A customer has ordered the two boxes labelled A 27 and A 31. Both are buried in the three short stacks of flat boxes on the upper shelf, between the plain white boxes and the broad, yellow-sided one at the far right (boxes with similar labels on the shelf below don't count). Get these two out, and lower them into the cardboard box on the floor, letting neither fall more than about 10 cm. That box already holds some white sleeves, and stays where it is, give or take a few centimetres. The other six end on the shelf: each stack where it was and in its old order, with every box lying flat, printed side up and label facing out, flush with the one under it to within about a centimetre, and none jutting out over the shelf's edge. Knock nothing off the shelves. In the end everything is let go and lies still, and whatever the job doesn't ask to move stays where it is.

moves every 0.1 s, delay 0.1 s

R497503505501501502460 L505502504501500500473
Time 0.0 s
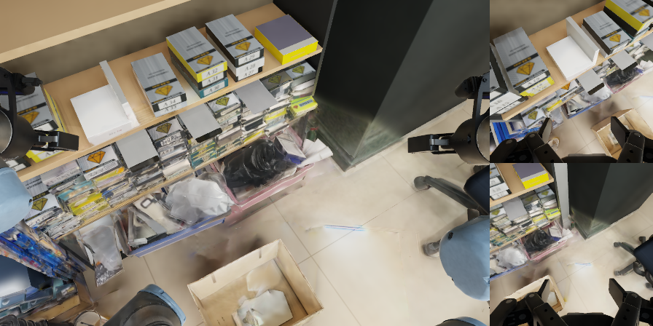C558 R592639342499586550600501500087 L408639343499588548600501499087

R494505510501501505460 L510504509501499500473
R485513524503503512460 L525511521503498500473
R477520536504504519490 L537517533504497500490
R465529554506506528460 L551524545506497500482
R457536567508508535460 L562528553507496501500
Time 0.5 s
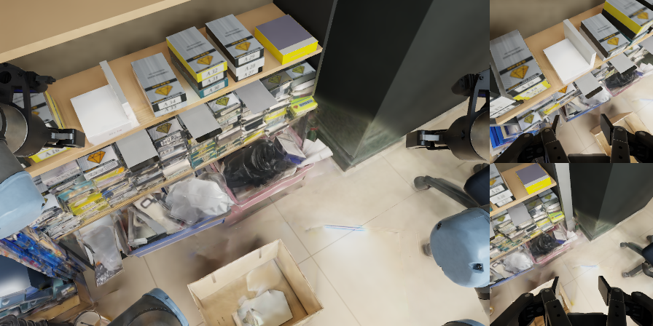C558 R588642348491584553599512497047 L414642349498586550600502501060

R450541578509509540460 L569531559508496501500
R447544583510510543460 L573532561509495501500
R445546586511510545461 L575532563509495500500
R445547587511510546475 L577533563509495500500
R444547586511510547488 L577533563509495500500
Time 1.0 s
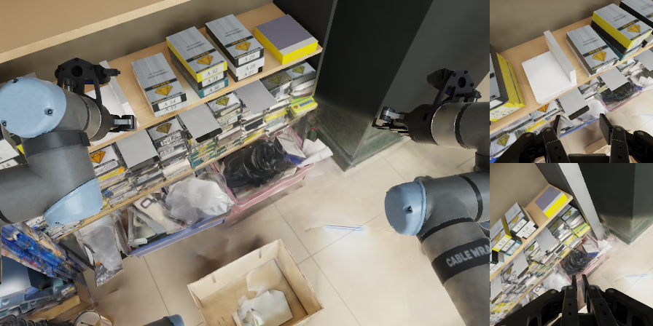C558 R572654373463568563584553491007 L435651367495582557600502506060

R444547586511510547492 L577533563509495500500
R444548585511510547500 L577534563509495500500
R444548585511510547500 L577533564509495500500
R443549586511510547500 L577532564510495500500
R442549587511510548500 L577533564510495500500
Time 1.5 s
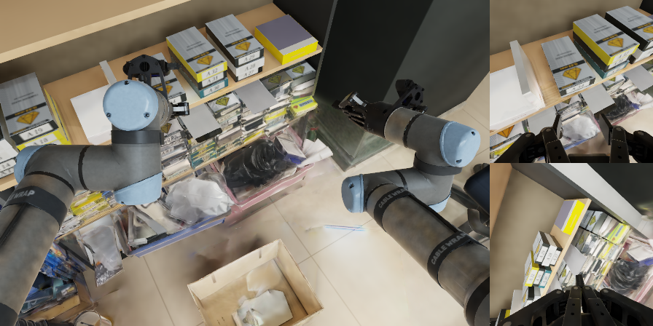C558 R555668400445538575549587492000 L457661387491576564599502511060

R442546586511509545500 L577533564509495501500
R442544585510508542500 L576533564509495501500
R442535580508506533500 L576533564509495501500
R441527576506505524500 L576533564509495500500
R446518566503503515500 L576533563509495500500
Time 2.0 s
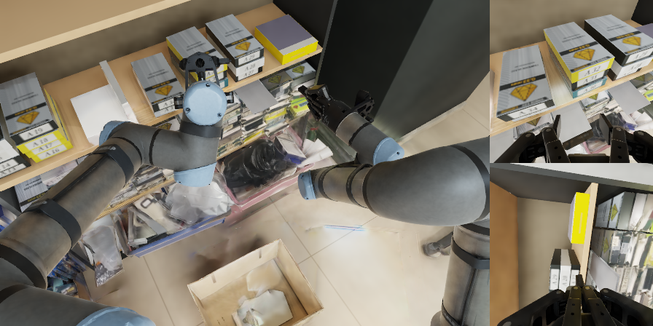C558 R538680426443506582508600499000 L479671406487570570599502516060

R451511558502502509500 L575533562509495500500
R462506544501501505500 L568530557508495500500
R471504533 L562528551508496501500
R481502521 L548522540506497501500
R488502513 L537517530505498500500
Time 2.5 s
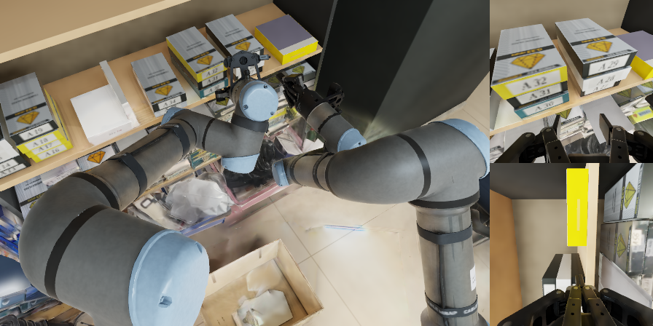C558 R525682441444500583500600500000 L501681425483563576598500521060

R494501507 L524511519503498500500
R497501504 L514506511
R498501502 L508503506
R499501501 L504501503
L502501502
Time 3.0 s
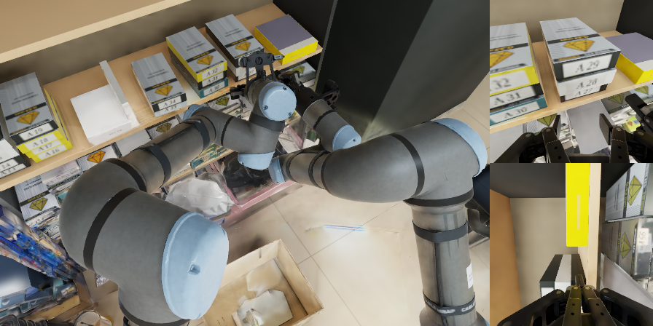C558 R524682442444500583500600500000 L505683429482562577597500523060

hold
hold
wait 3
R497500503 L498498503
R494499506 L496497506
R489499514 L492497514
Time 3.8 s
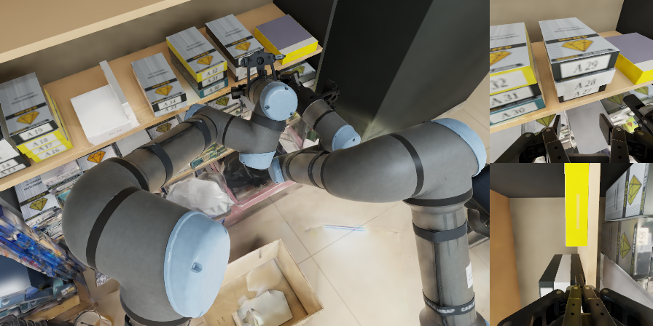C558 R524682443444500583500600500000 L505683429482562577597500523060

R484499521 L487498521
R482499526 L484499526
R481499530 L483499529
R484499526 L485500525
R487499522 L487500521
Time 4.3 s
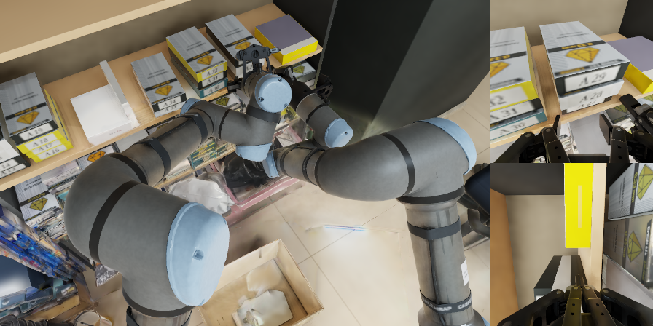C558 R519682450444500583500600500000 L502682436482562577597500523060

R488500513 L493500516
R489500506 L499500512
R490500501 L503500509
R490500498 L505500507
R493500498 L504500505
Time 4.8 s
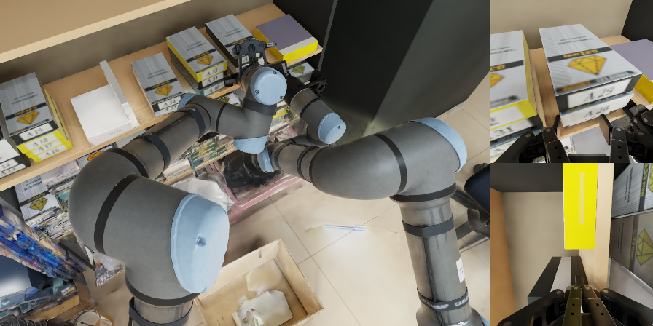C558 R516682452444500583500600500000 L500682440482562577597500523060

R495500498 L503500503
R498500493 L506500497
R502500489 L509500492
R508500481 L515500484
R513499474 L521499476
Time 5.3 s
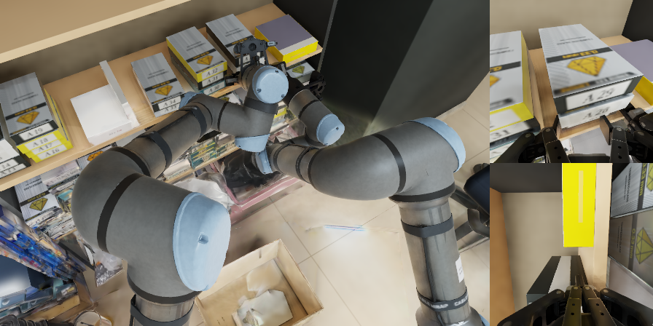C558 R516682451445500584500600500000 L501682440481562577597500524061

R518498470 L526499471
R520497467 L528499468
R517496470 L525498471
R514496475 L521498476
R511496483 L511498480
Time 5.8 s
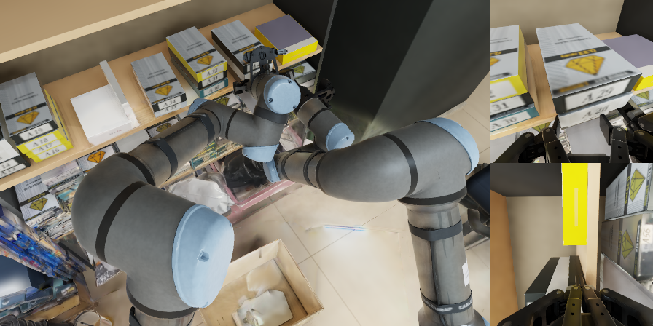C558 R523683443445500584500600500000 L508683431481562576597500524061

R510496490 L502498483
R512496493 L501495481499497499500
R515496495 L502491478498493499500
R520496488500502500500 L508487476496487498500
R523497481500503500500 L514483475494483498500
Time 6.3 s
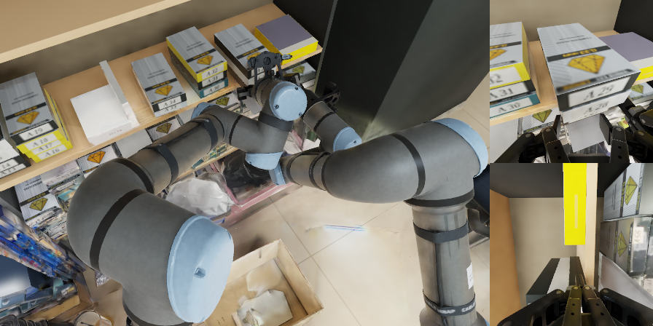C558 R526683441444500583500600500000 L509682426479563575596500527060

R523497476500504500500 L520480487494479498500
R523497474500505500500 L523478497493477497500
R519497477501504500500 L521481504494480498500
R516497481501503500500 L517486508495483498500
R511497487 L511490506497489499500
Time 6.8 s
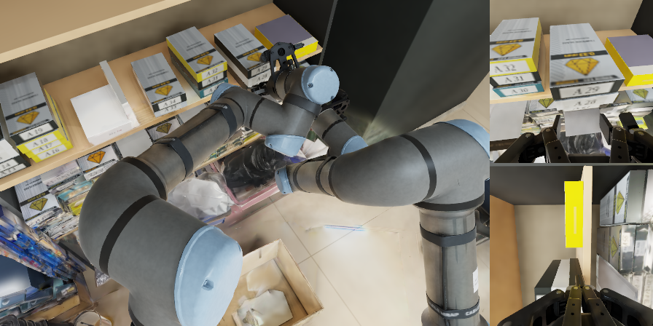C558 R532683434448500585500600499000 L515676424466568565589500546060

R507497492 L507494504498493499500
R504497496 L503497502499497500500
R503497498 L502499501
R502497499
R501498500
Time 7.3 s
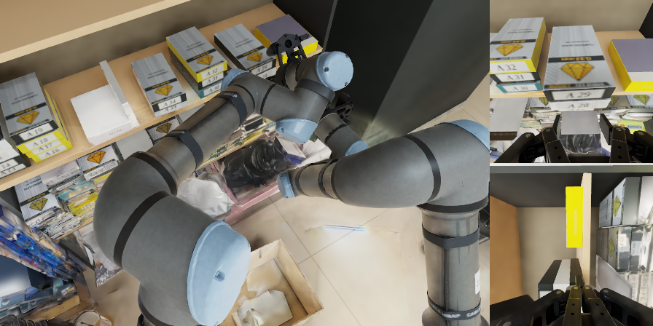C558 R533682432448500586500600500000 L517675425463570562586500551060

hold
hold
hold
hold
R494500497500500500540 L496500506499500499500
R489501494500499500540 L492500512498500498500
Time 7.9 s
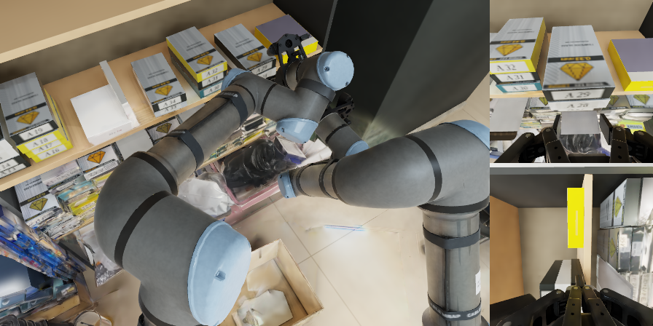C558 R534682432449500586500600500000 L517675425463570561586501551060

R475501485500498500540 L485499524495500496500
R463501476500497500540 L479500534492499495500
R454500477500497500539 L475499541491499494500
R450500481499497500525 L473500544490500494500
R454500495499498500511 L475500539491500495500
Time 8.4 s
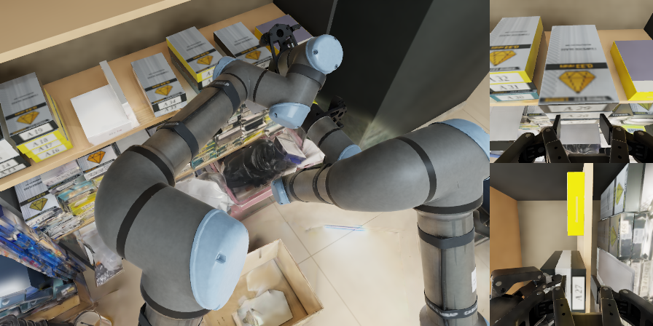C558 R525682427447500585500600500040 L512675433466575557586500551060

R460500507500498500510 L478500533492500495500
R467501518 L485500523495500497500
R472502525 L490500514497500498500
R475504529 L494500508
R476503531 L496500504
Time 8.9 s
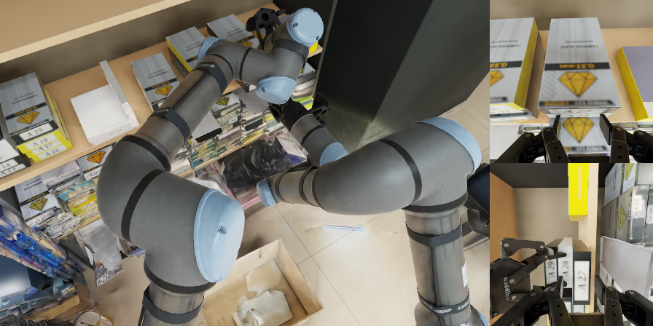C558 R514681431445499584500600501050 L507675441469580552586500551060

R480503528 L497500502
R483503524 L498500501
R488503517
R492504511
R495504506
